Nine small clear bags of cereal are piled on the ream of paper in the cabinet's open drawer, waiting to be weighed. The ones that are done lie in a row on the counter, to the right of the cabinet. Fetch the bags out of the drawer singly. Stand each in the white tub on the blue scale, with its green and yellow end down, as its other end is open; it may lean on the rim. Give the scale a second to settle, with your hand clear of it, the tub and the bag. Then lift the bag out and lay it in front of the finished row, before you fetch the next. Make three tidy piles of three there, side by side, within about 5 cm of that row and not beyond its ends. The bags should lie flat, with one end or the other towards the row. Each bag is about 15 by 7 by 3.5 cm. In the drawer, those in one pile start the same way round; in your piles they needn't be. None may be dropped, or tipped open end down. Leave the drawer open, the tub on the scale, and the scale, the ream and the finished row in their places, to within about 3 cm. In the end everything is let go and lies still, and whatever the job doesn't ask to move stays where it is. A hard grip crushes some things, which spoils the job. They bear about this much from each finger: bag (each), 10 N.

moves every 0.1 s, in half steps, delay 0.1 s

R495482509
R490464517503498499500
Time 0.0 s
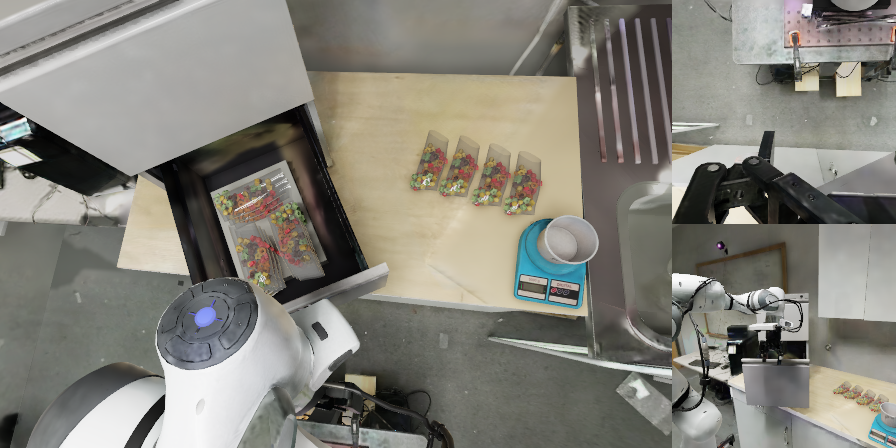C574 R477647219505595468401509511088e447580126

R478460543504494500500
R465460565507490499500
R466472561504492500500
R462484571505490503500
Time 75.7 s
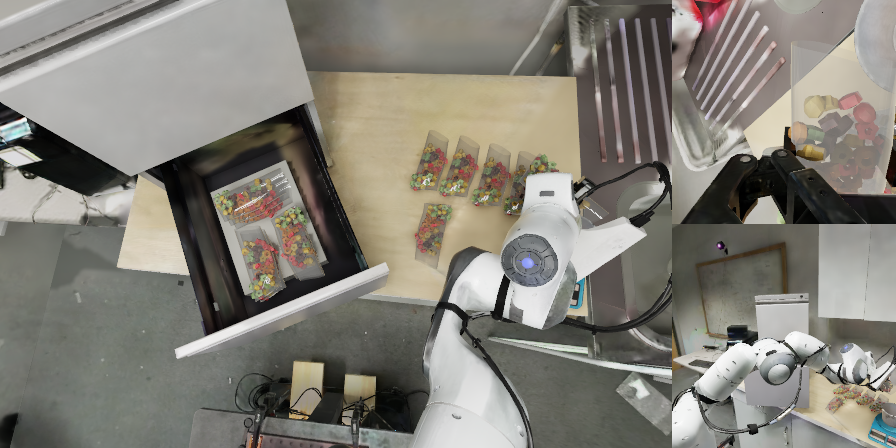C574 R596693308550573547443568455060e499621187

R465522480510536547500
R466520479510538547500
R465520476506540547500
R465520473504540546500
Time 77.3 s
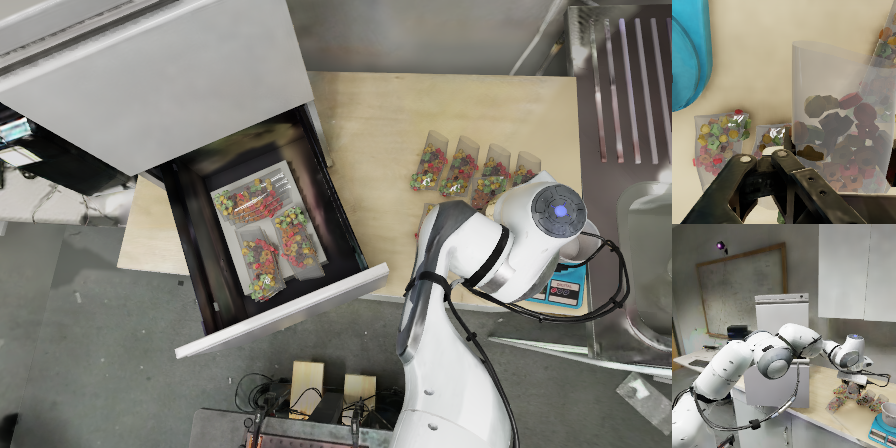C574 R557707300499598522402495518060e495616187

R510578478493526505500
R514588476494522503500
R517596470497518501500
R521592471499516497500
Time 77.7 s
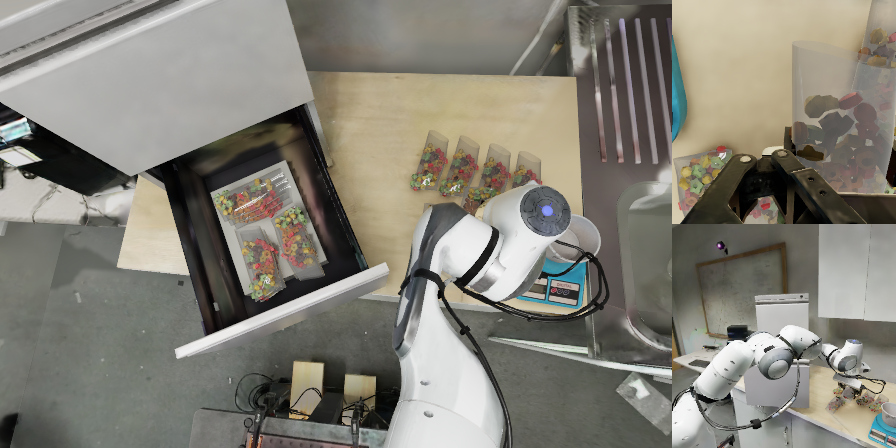C574 R553717297496598518403492523060e495617188

R523582472502516497500
R526570474502514497500
R527560476503514495500
R530550480503514495500
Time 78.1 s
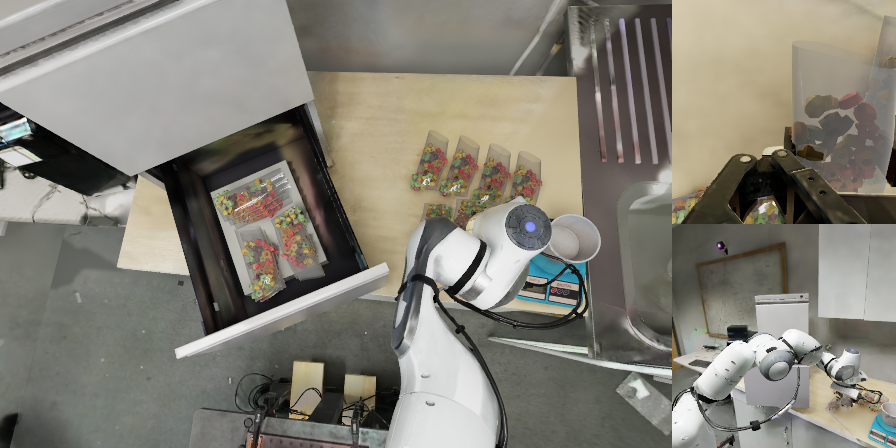C574 R551727294495598517403491524060e496618188

R532544484503512495500
R533534486502512497500
R534532492502512497500
R536532493503512495500
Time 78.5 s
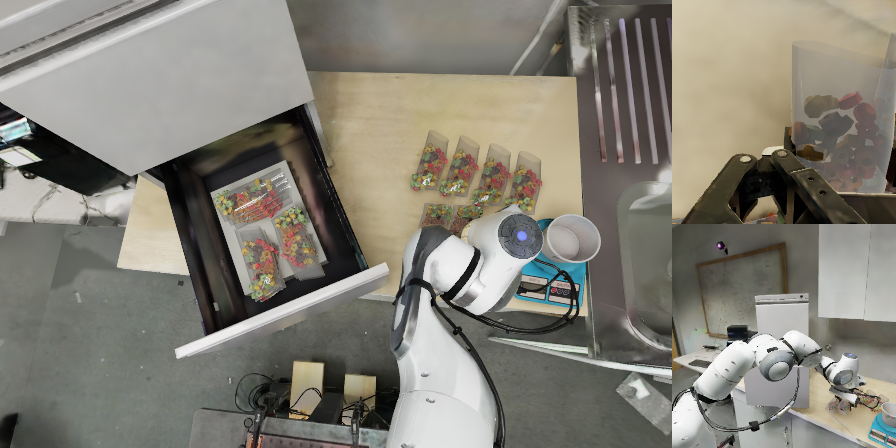C574 R550731292495598517403491524060e496618188

R537534496503512495500
R537536496503512495500
R537536496503512495500
R537530496501512494500
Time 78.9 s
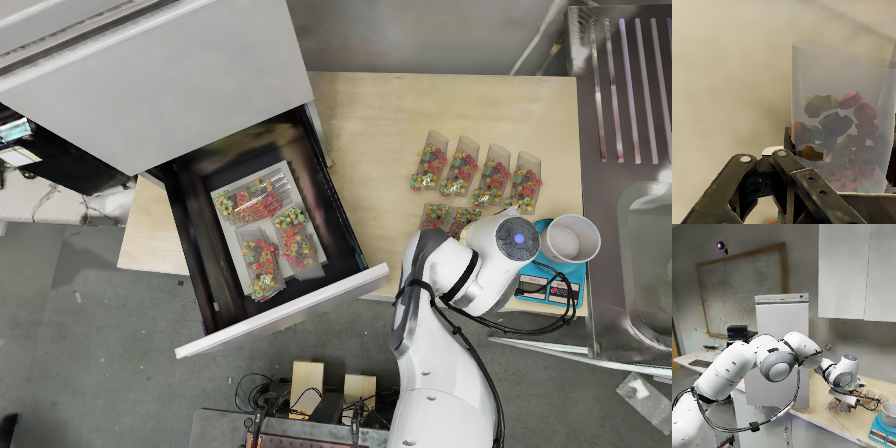C574 R550733292495598518404491525060e497619188

R539524497501512494500
R539520497501512494500
R538516498501512494500
R538516498501512494500
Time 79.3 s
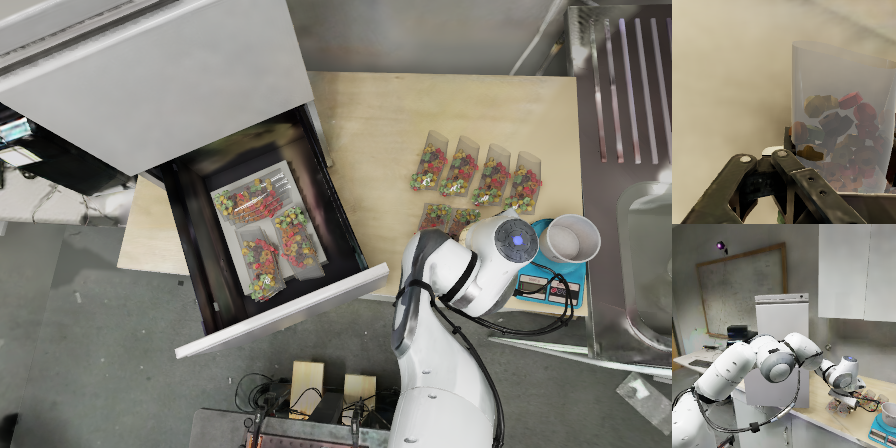C574 R550734292495598517404491525060e497620189

R538516498501512494500
R532516500500510496500
R521512503502506497500
R512506507
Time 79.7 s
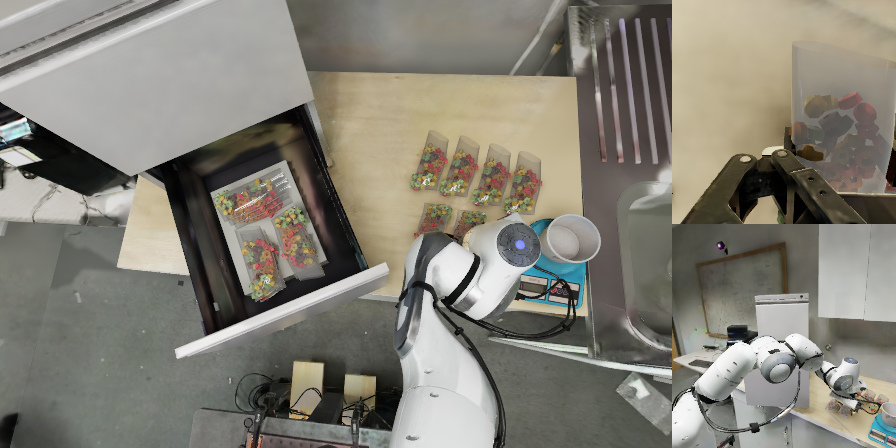C574 R554736290498598518405493529060e497620189

R507500508
R504498505
R502496501
hold
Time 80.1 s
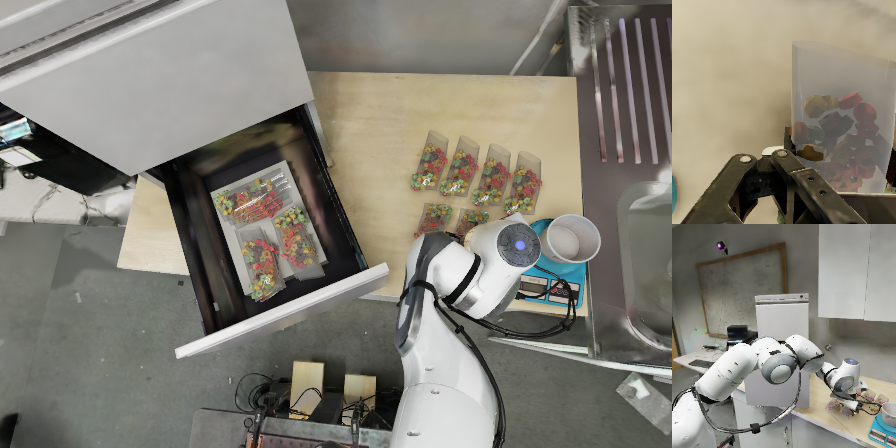C574 R555736292499598519405493530060e497621189

hold
R500500496
R500500496
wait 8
R499500497499500502514
R498500499499500502514
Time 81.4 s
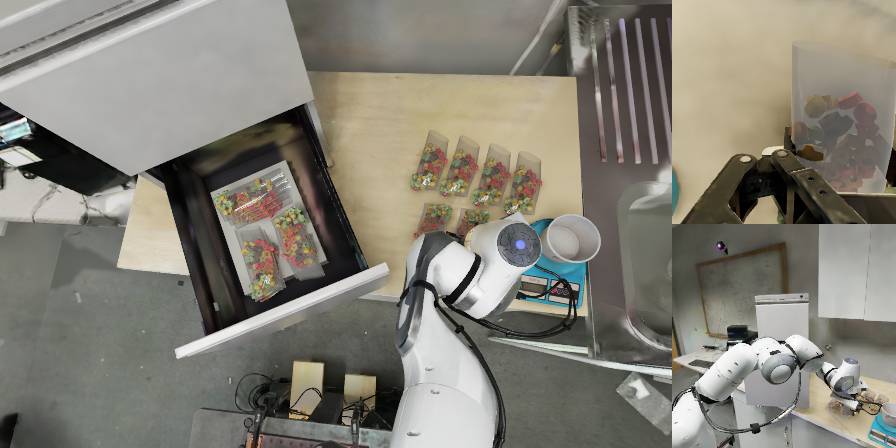C574 R555737291499598519405493530062e497621189

R498498499500500500512
hold
hold
hold
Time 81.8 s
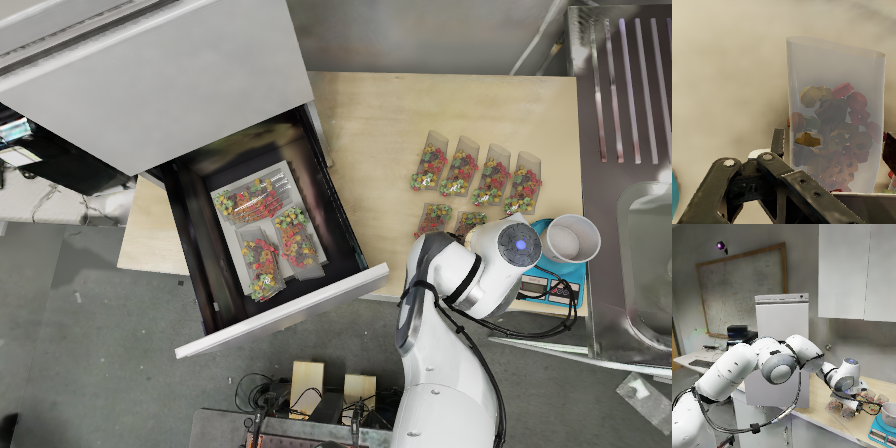C574 R555737291499598519405493530075e497621189

R499476502
R499454502
R495422504496502503500
R491398504494504506500
R477374512491510508507
R464362519489516512507
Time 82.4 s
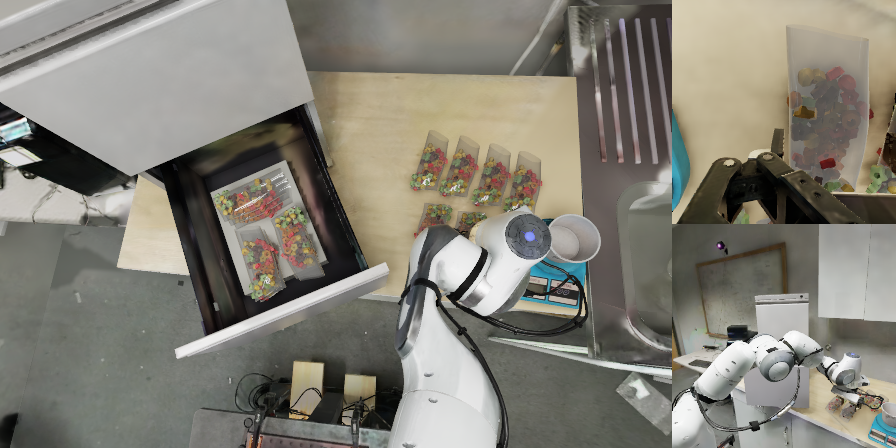C574 R555725292498599516405493531076e495617188

R440360526488520514506
R423362530487524515500
R410370530487526515500
R402378527488526514500
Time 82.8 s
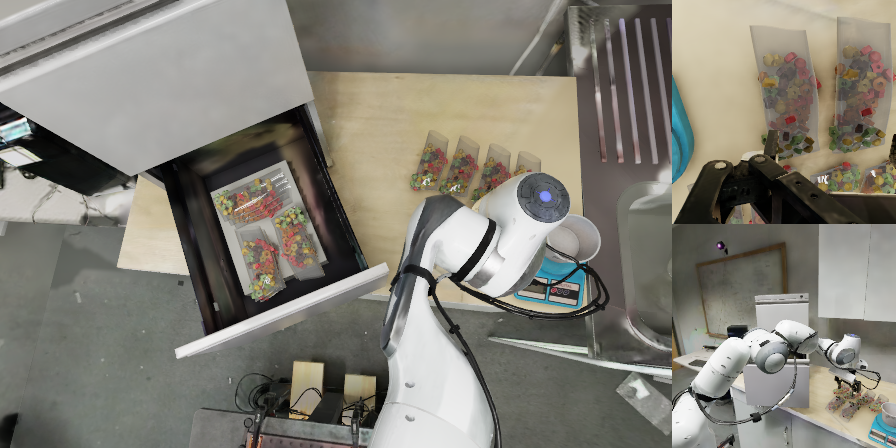C574 R546703295494599508409491540082e490612189

R403392521489526512500
R405402518490524510500
R405410510491524511500
R404414508491524511500
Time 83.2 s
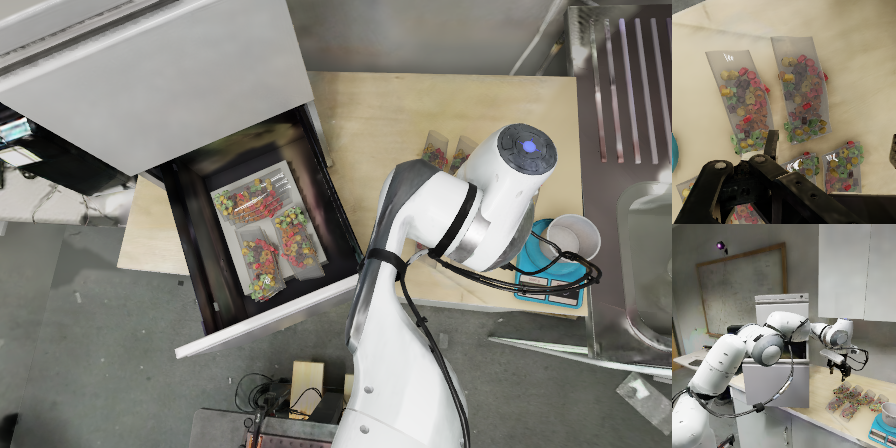C574 R532687298490599503415490551082e484608189

R400416506491524511500
R399416505491524511500
R394420505493524512500
R391422503492524514500
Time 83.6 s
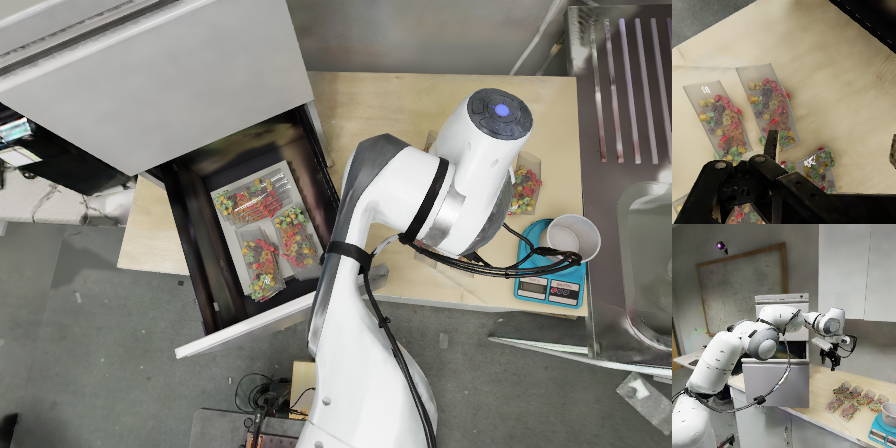C574 R518674298486599499421490561082e478604189

R394432500493522512500
R399440500493522512500
R414454502494518510500
R412460501494518510500
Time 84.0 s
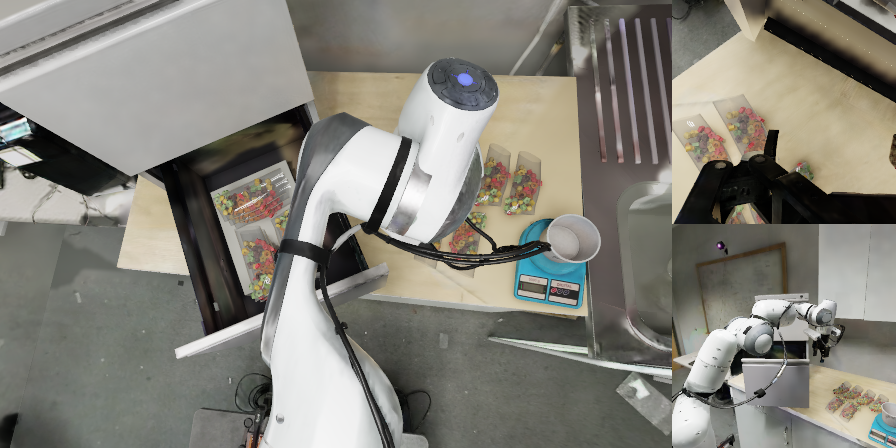C574 R504665298482598496428489568082e474601189

R409464502495518513500
R415468500495516513500
R407474498495518513500
R402478495493518512500
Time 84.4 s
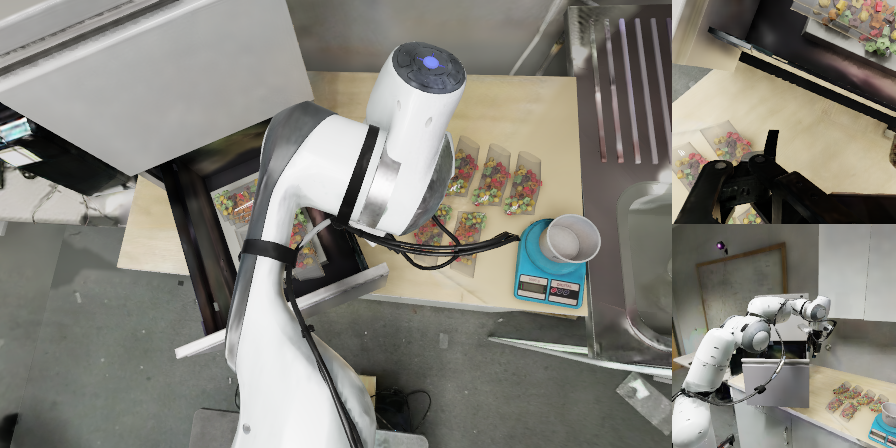C574 R492660298478597495434489574082e471600188

R405484493493516512500
R401498488493516512500
R399510484493518512500
R407516482493518512500
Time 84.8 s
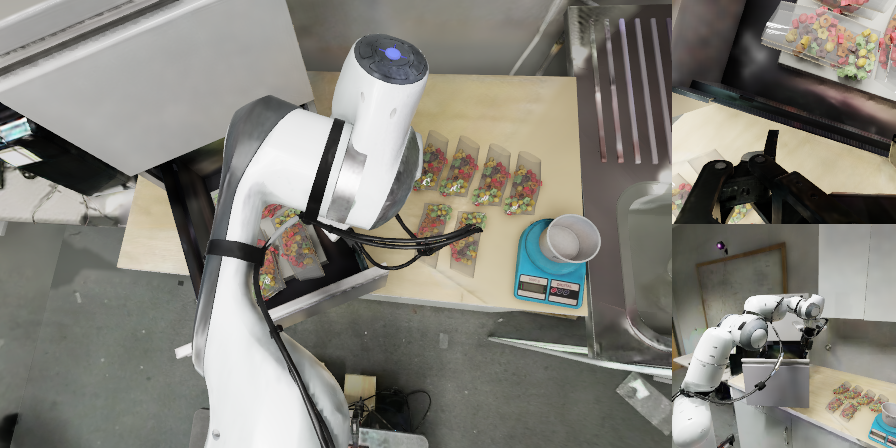C574 R480659297474596492439490579082e467598187

R408526485495518513500
R407534486496518511500
R415536489498516512500
R411538496499516511500
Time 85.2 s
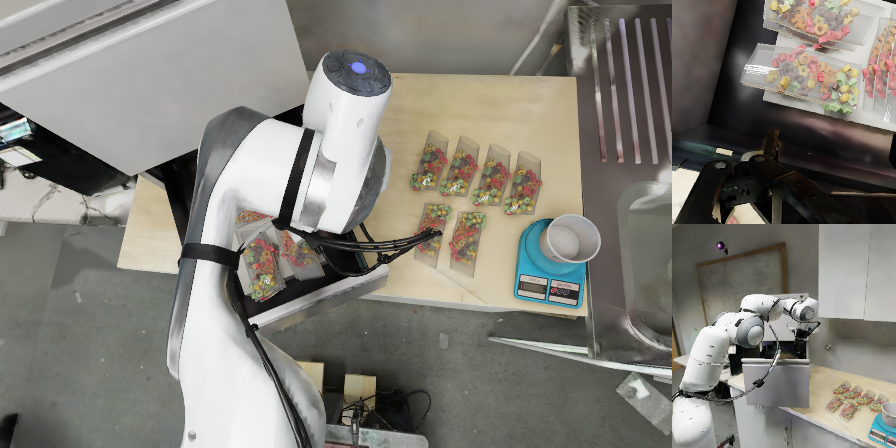C574 R467663295468594490445490583082e465596186

R408538501499518511500
R415534505499516511500
R410530513499516511500
R409524522499516511500
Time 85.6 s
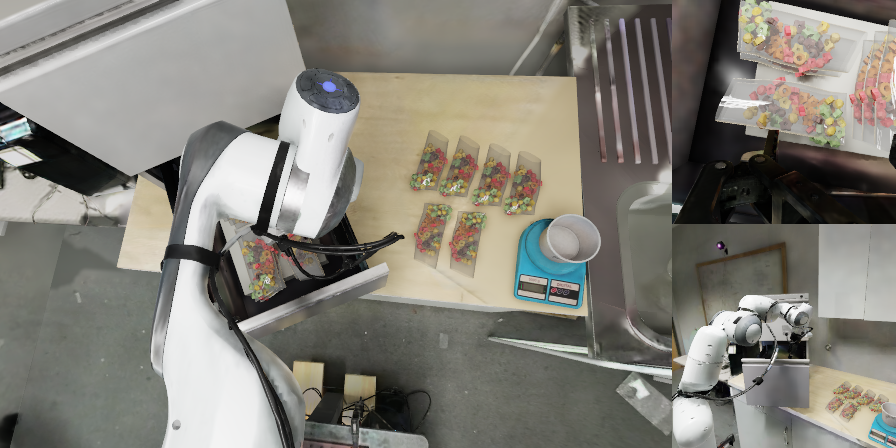C574 R456669296464593489450491586082e462595185

R415520528500514509500
R414520539500514509500
R416522547500514509500
R421524550500512509500
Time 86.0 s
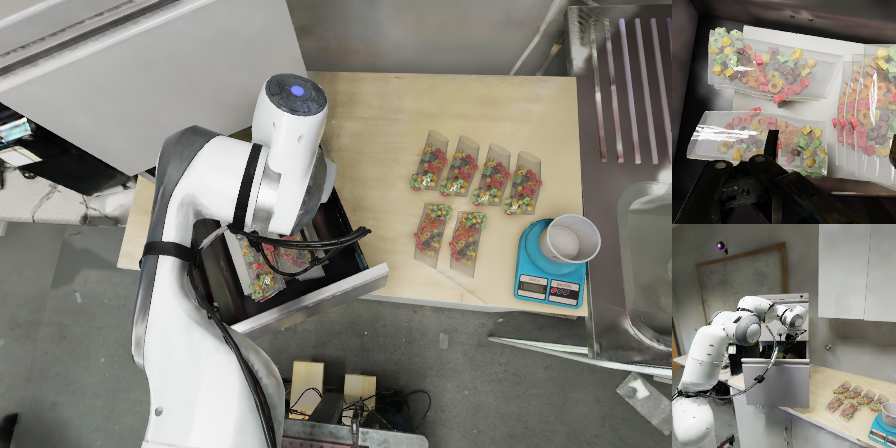C574 R444671299462592489454491588082e460596187

R440518545500510509500
R454518545501508510500
R464520544501508510500
R467520543502508508500
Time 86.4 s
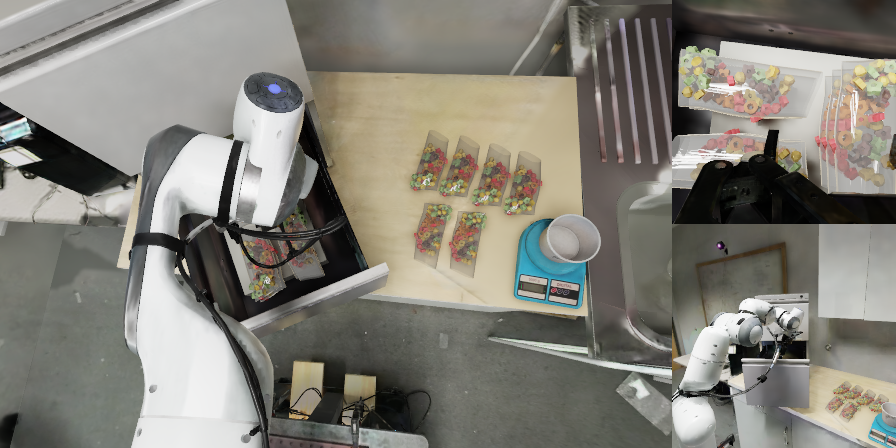C574 R438674302461592489456492589082e459598190

R467520541502508508500
R468516537502508508500
R471514534502506508500
R472512533502506508500
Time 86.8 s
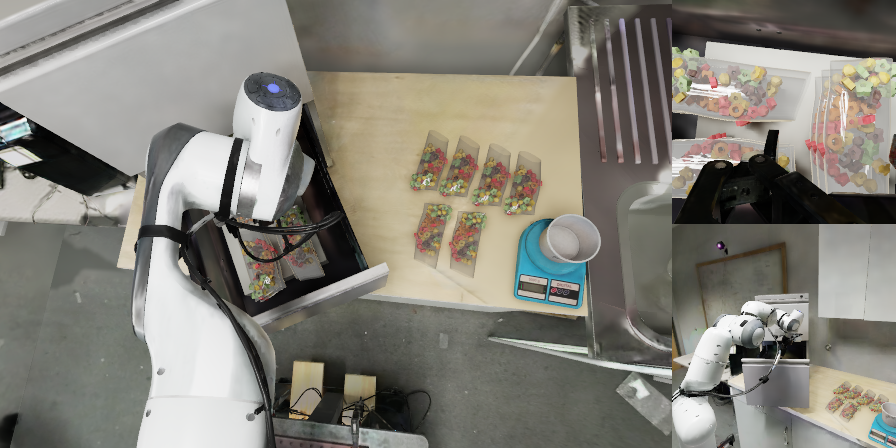C574 R435677305460591489457492590082e459600193

R472512533502506508500
R472512533503506506500
R474508529502506505500
R478506527502506505500
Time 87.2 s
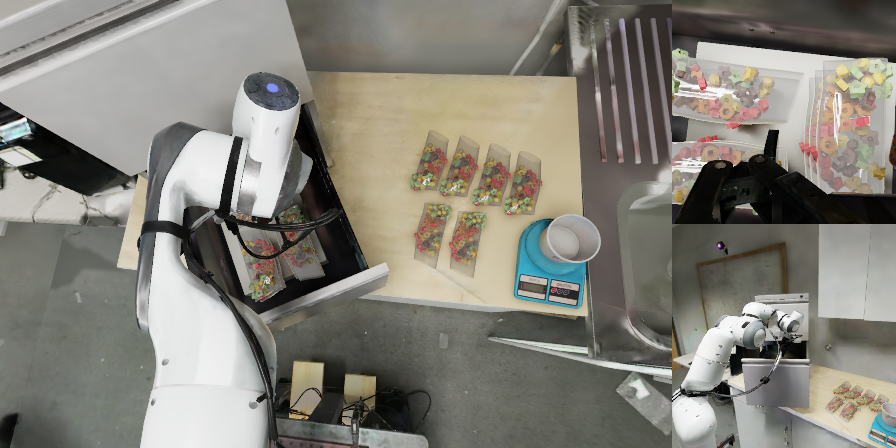C574 R434679306460591489457491590082e459601194

R482502524502506505500
R484502521502506505500
R485502519502506505500
R486502517502506505500
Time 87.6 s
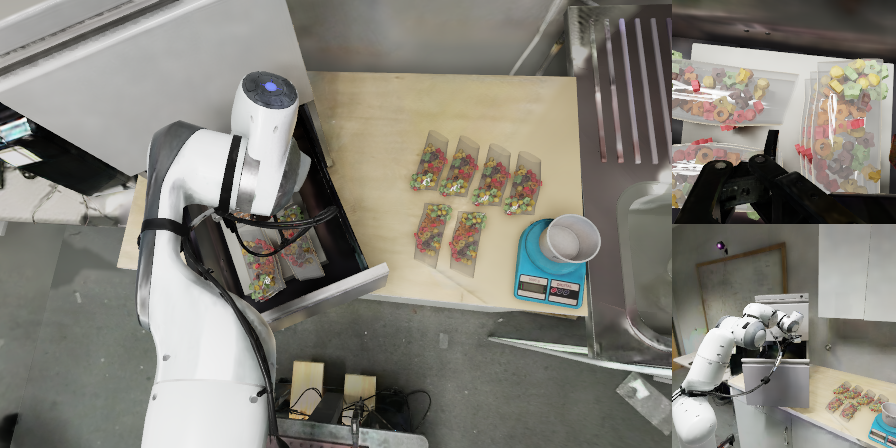C574 R433679307460591490458491590082e459602195

R487502515502504505500
R490502513
R496500507
R498500503
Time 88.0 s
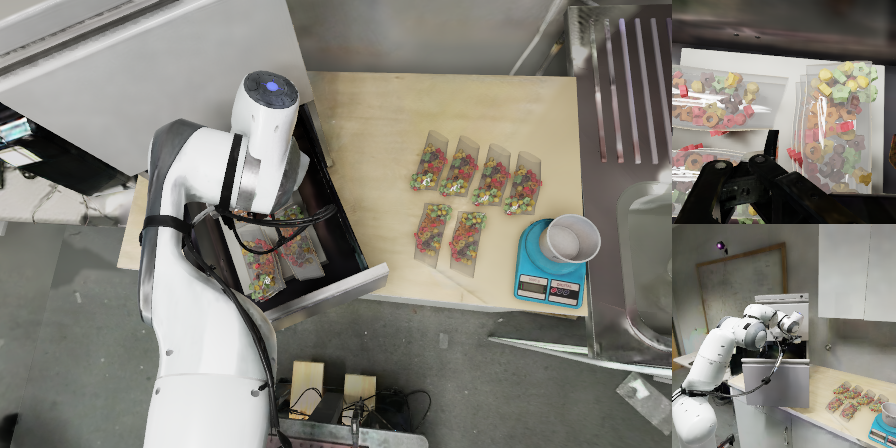C574 R431679309457590491459490591082e459603196

hold
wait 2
R498508503
R493518508
R490528513501502498500
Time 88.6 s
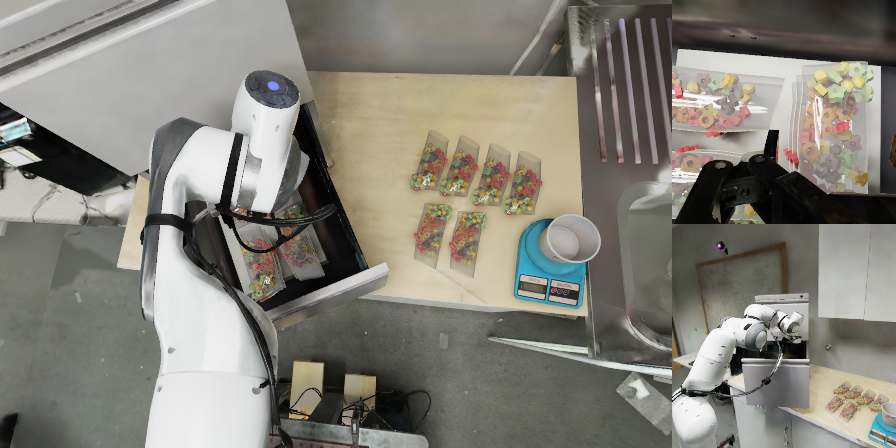C574 R431680310457590491459489591082e459604197

R489534515
R493540512
R498546508
R503544504
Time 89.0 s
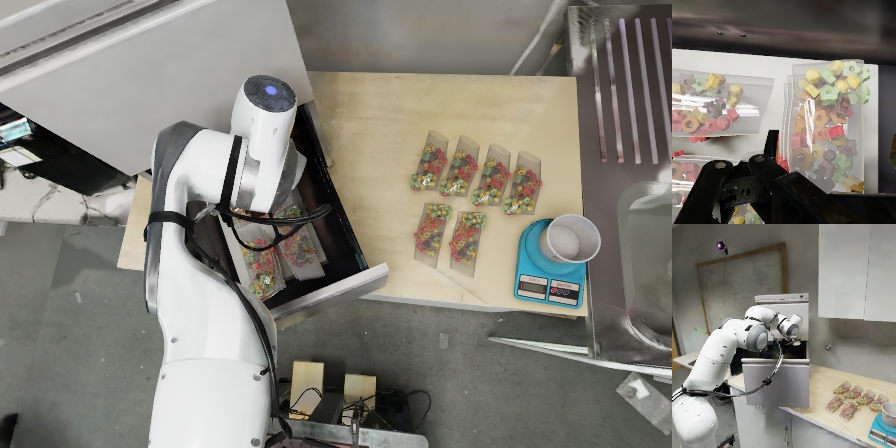C574 R429685312457590492460489591082e458606199

R505544503
R505538498
R505536496
R506530494
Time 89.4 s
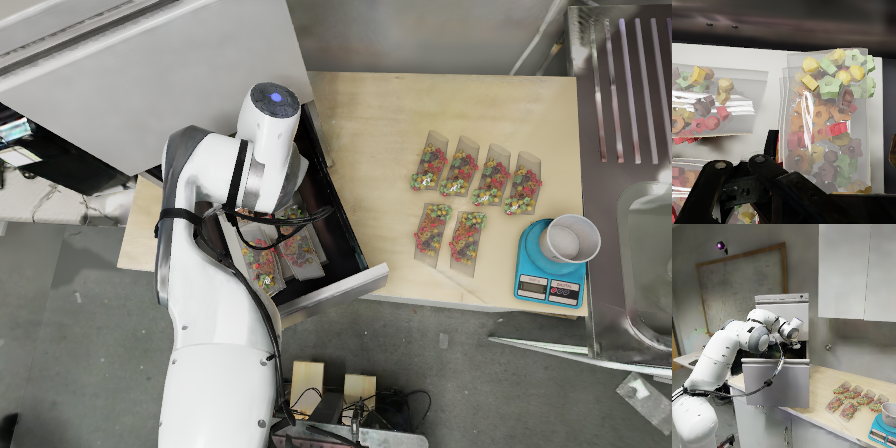C574 R429690313456590492462489592082e458608200

R506528494
R507522492
R507518492
R506512490
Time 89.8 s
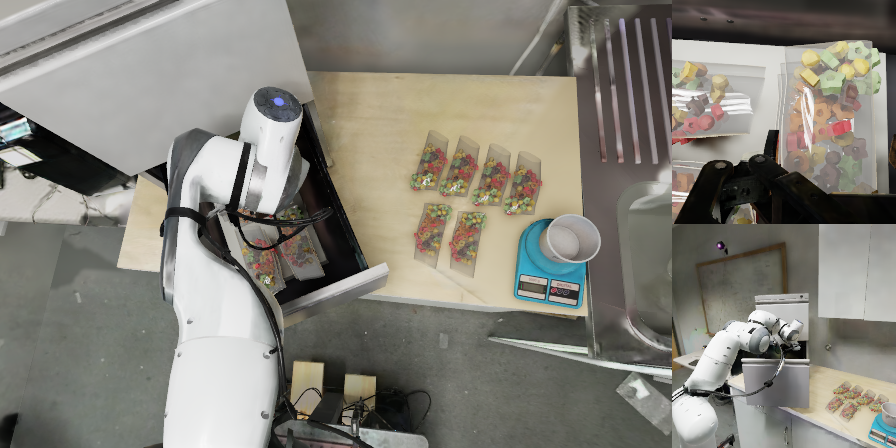C574 R428693314456589492462489592082e459609201

R506508490
R506506490501496498480
R508506491501496498480
R508504491501496498482
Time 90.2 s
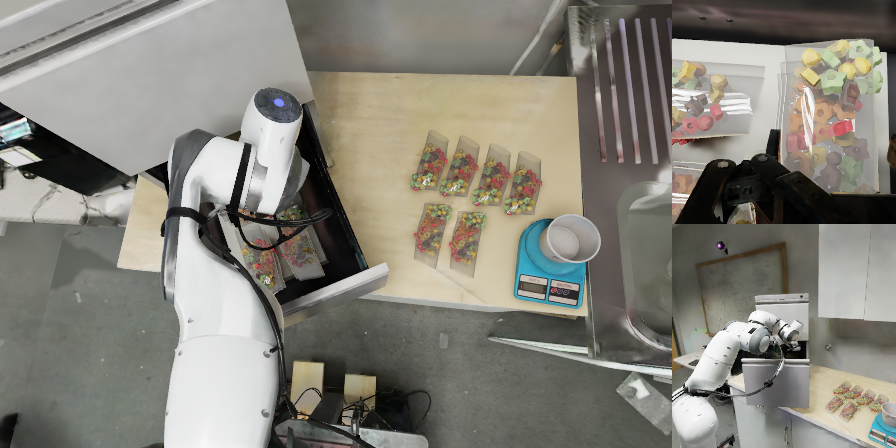C574 R428694314456590492462490592070e459609201

R505502491501496498492
R505500491
R504498493
R504484493
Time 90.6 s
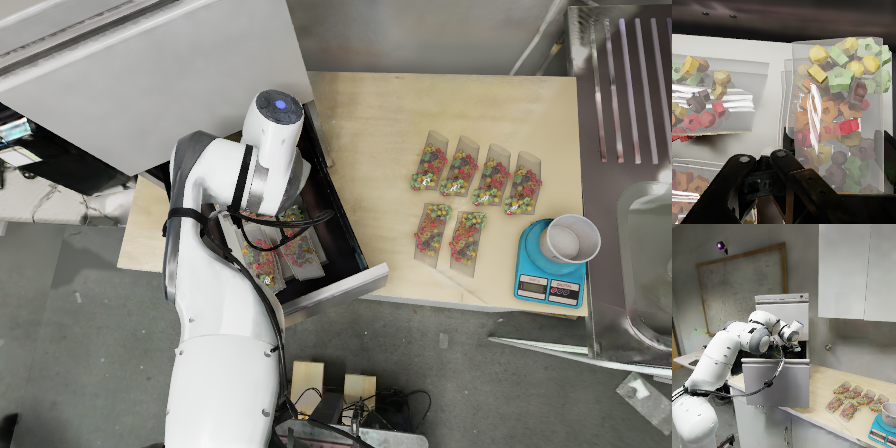C574 R429694313456590492461489591061e459608201

R504474493
R505452491
R504436489
R509406473
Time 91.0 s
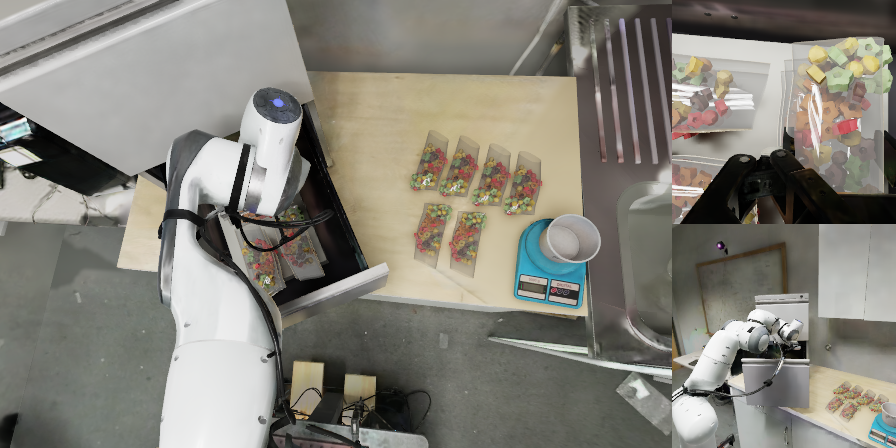C574 R429690313457590493460488591061e458606199

R514382459
R511404465
R505434475496504503500
R499470486494504503500
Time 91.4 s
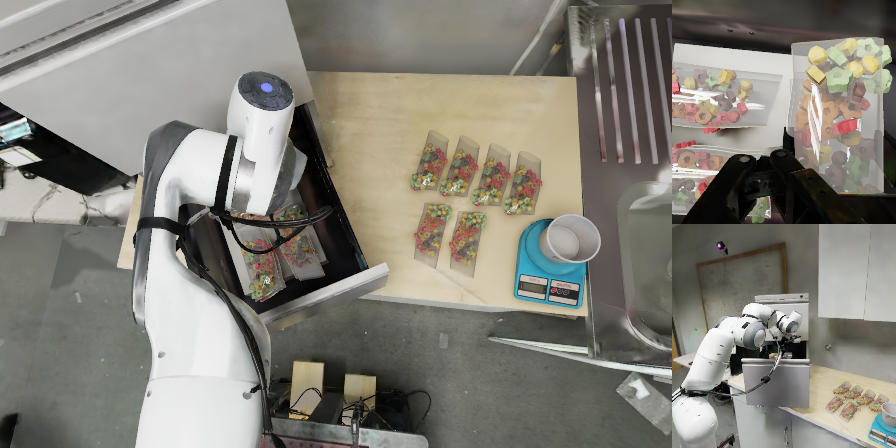C574 R432676309459591494458487590061e457602195

R494494490493504505500
R493502492493506505500
R494500494493506505500
R495498497495504504500
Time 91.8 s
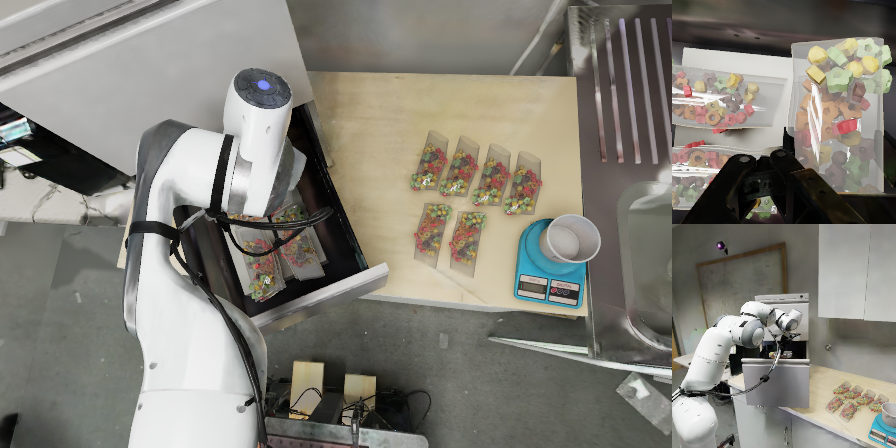C574 R432676308459591493459489591061e457601194

R496496500
R496496503
R498496503
R497496505
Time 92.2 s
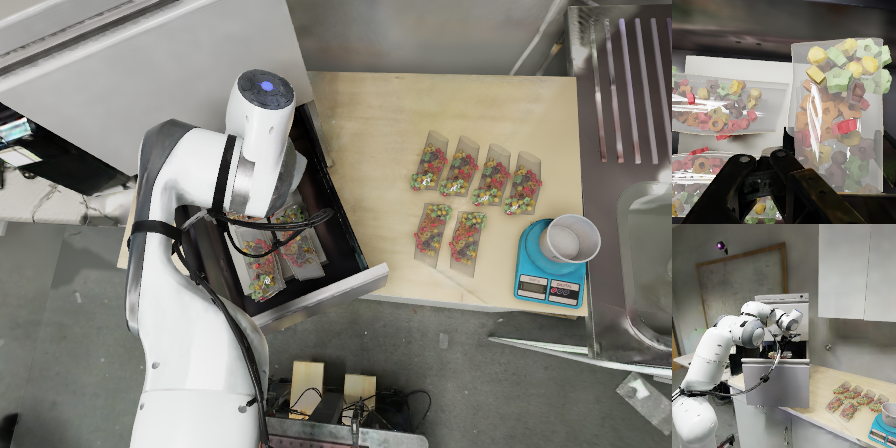C574 R431676307458590492461490591061e458601194

R497496505
R497498505
R500498504
R500500504
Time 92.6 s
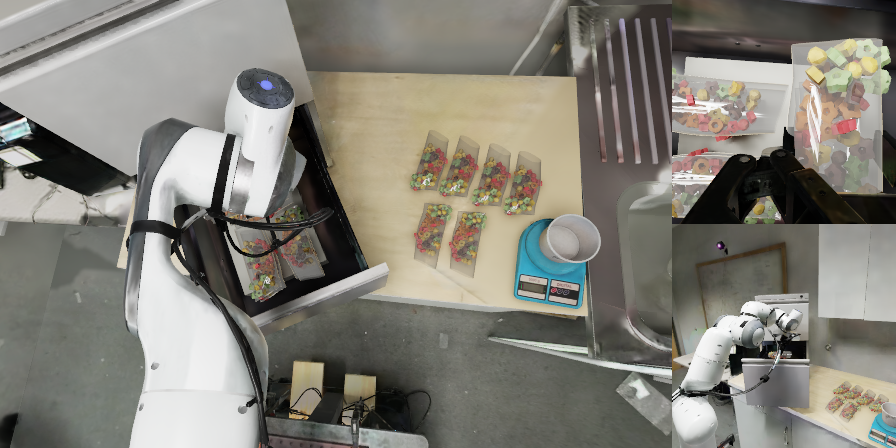C574 R431675307457590492461489591061e458601194

hold
hold
hold
hold
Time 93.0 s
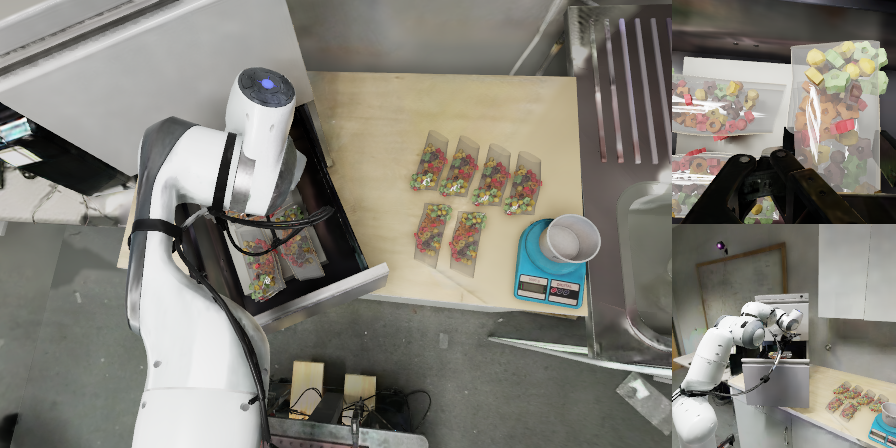C574 R431675308457590492461489591061e458601194

hold
hold
hold
hold
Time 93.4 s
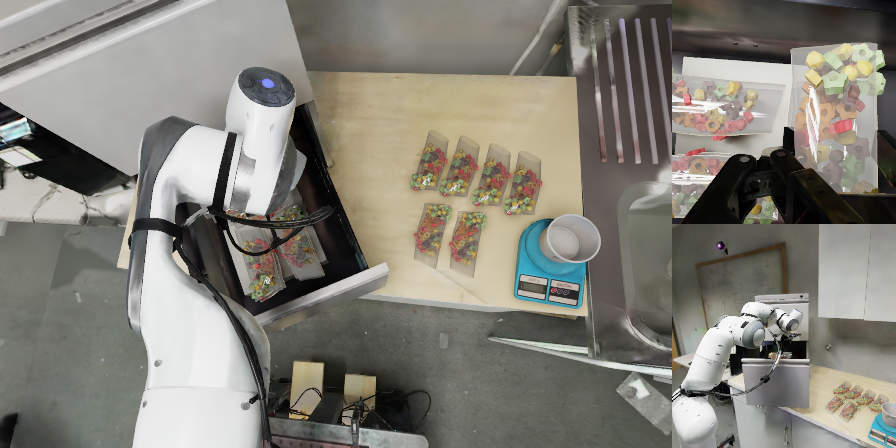C574 R431675308457590492461489591061e458601194

hold
hold
hold
hold
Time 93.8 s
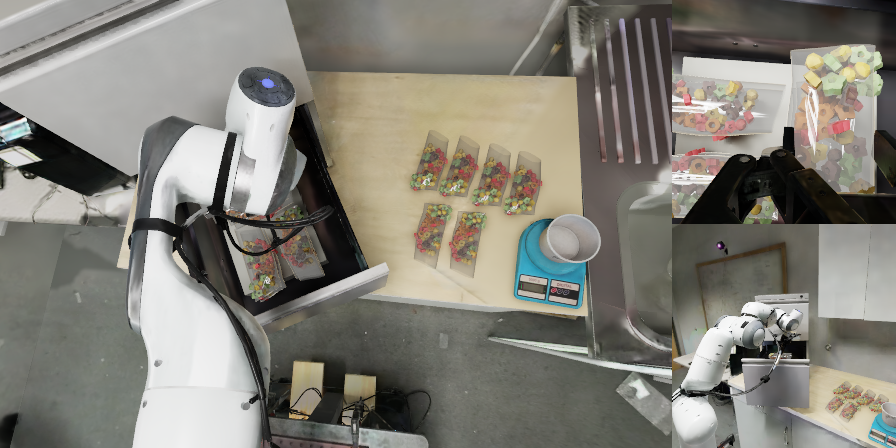C574 R431675308457590492461489591061e458601194

hold
hold
hold
hold
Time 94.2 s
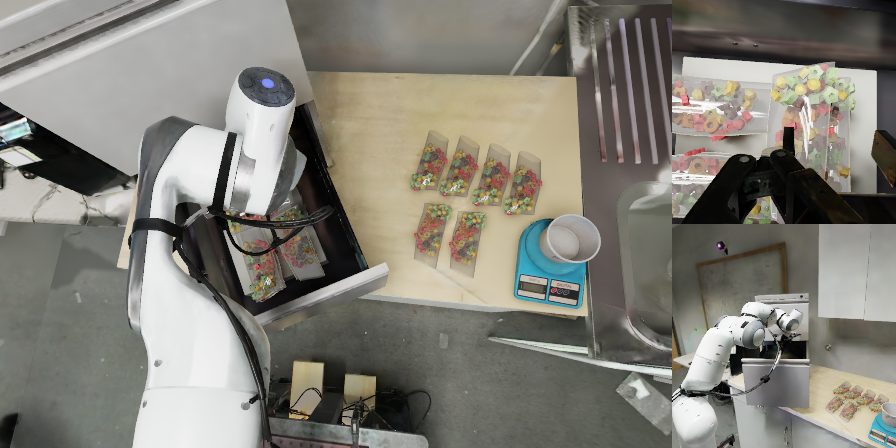C574 R431675308457590492461489591061e458601194

hold
hold
hold
R505510491512504500516
R509518484526506499516
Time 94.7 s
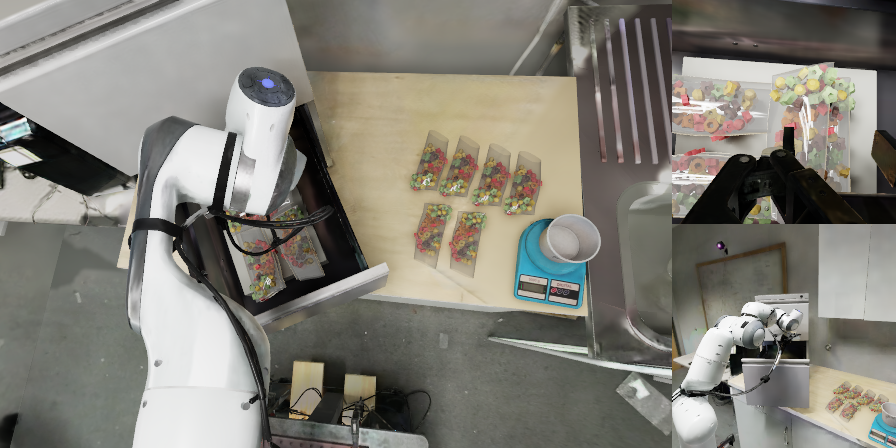C574 R431675308457590493461489591063e458600193

R514526476538508498514
R515526458542508499500
R513518452531504499500
R515516449531504499500
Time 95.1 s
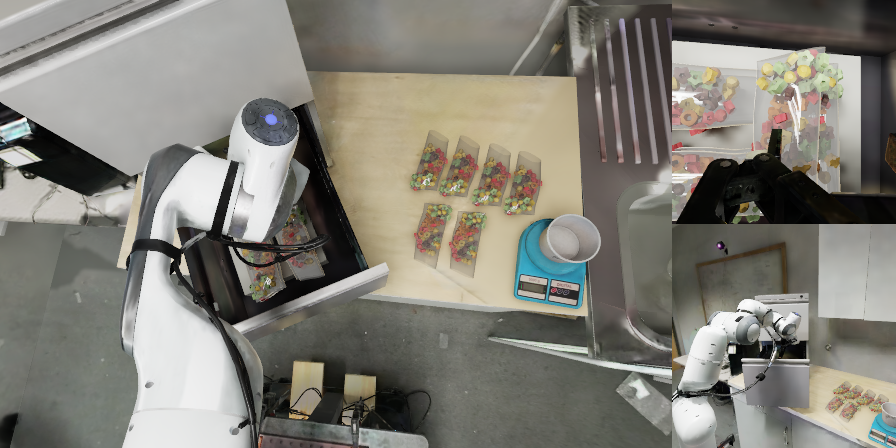C574 R432679309457590509465474590078e457594186

R516514456531506499500
R515516460531506499500
R513514464524504498500
R513512468523504497500
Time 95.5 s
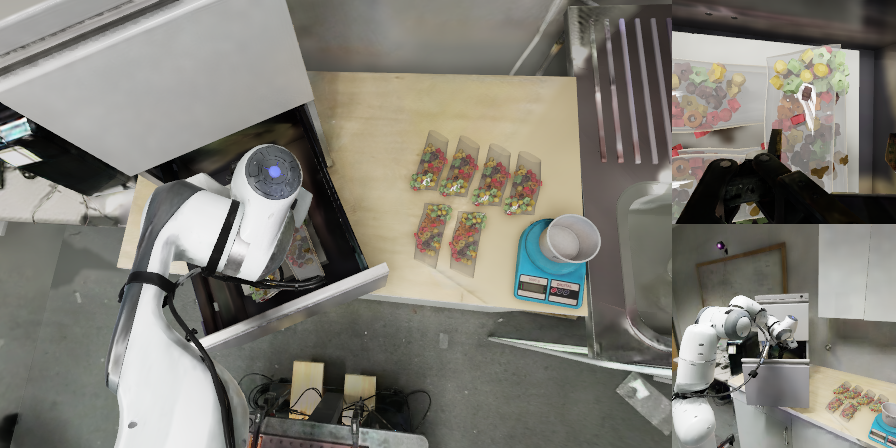C574 R433681305458588521467464587078e454589178

R513510473523504497500
R515510474524504498500
R517510473526504499500
R516508475522504498500
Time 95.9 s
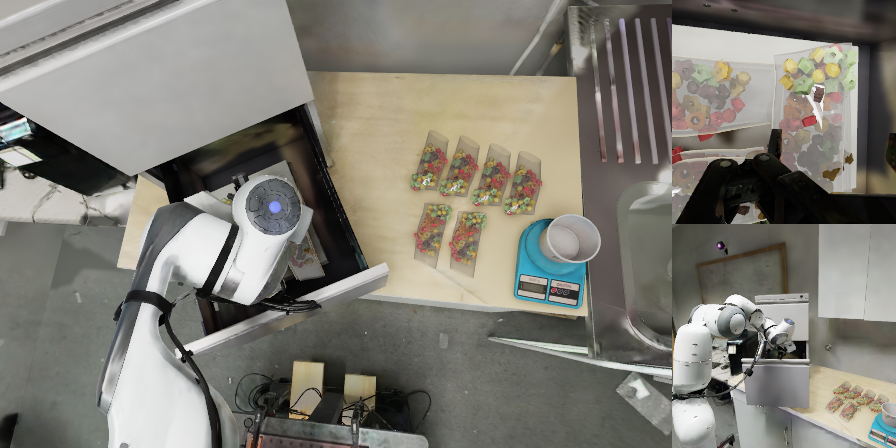C574 R433683304458586530468456584078e453586173

R517504478515502497500
R515500481511502497500
R512496486508502498500
R510496490508500498500
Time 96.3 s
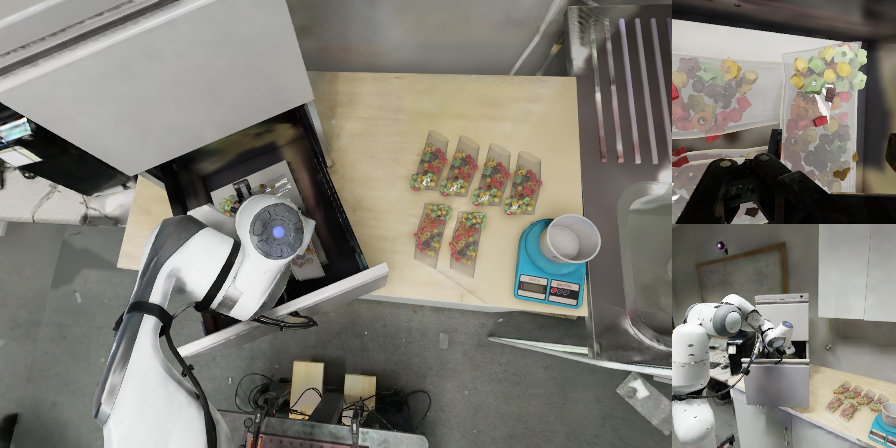C574 R434684302459585533469453583078e452585170

R511498492506500497500
R509498492
R506500494
R502498497
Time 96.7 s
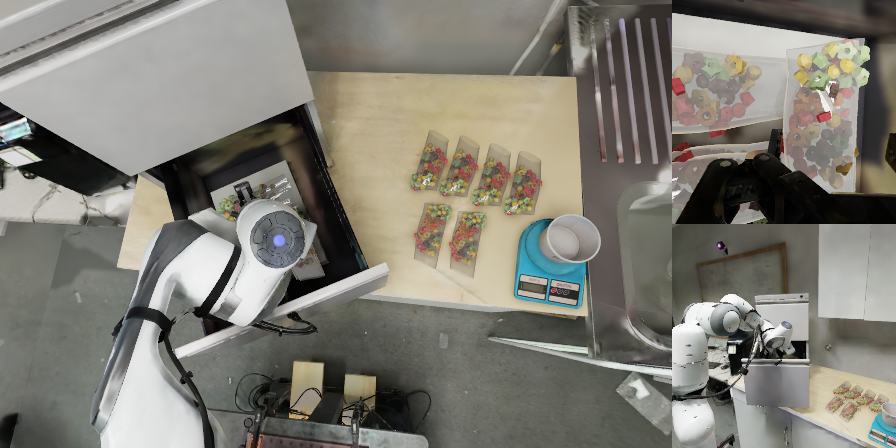C574 R435683301460585535468451581078e451585169

hold
hold
hold
hold
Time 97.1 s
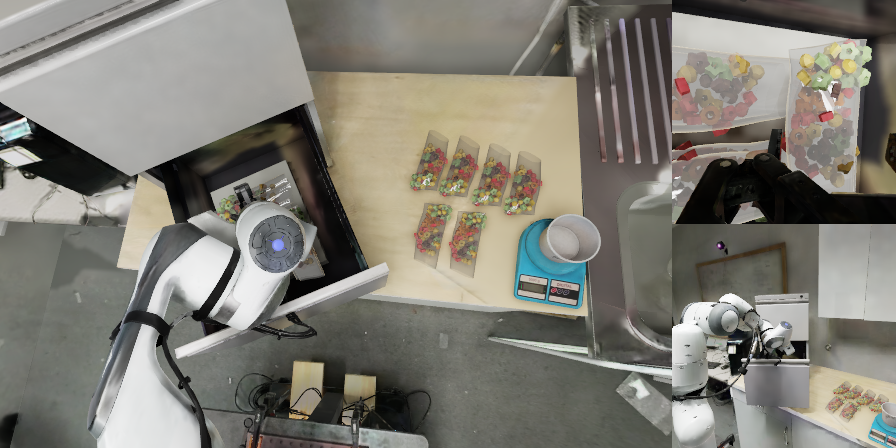C574 R435683300460585536468451581078e451584169

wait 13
R500506504
R500512509500502500500
R500518512
R500516512
R500516512499502497500
R499516513500502496500
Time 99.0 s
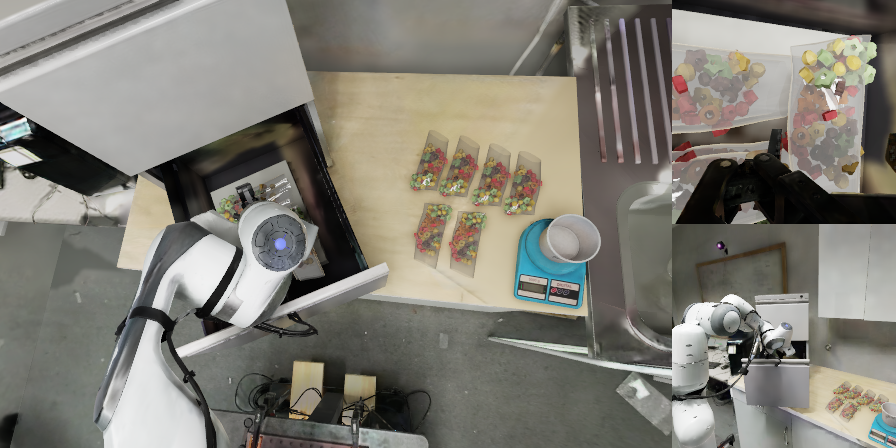C574 R436686301460585535469451582078e452585170

R499516513500504496500
R499516511500502496500
R499518511
R498518512
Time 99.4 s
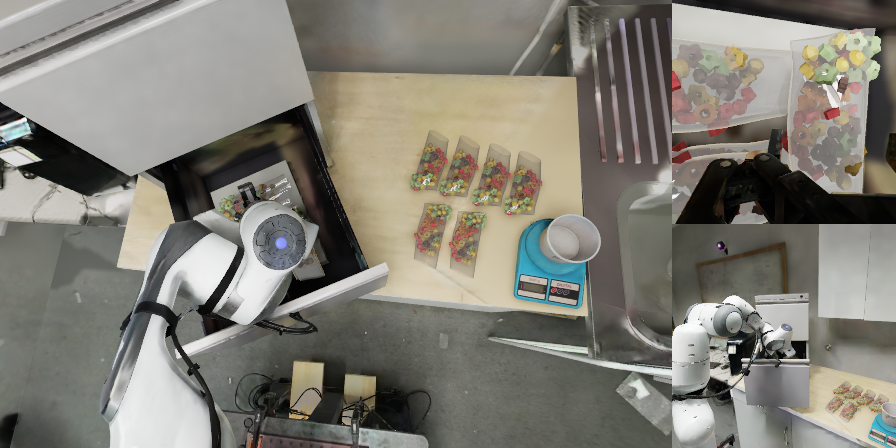C574 R436688302461585536469451582078e452586172

R497518514
R497520514
R496516511
R496518511
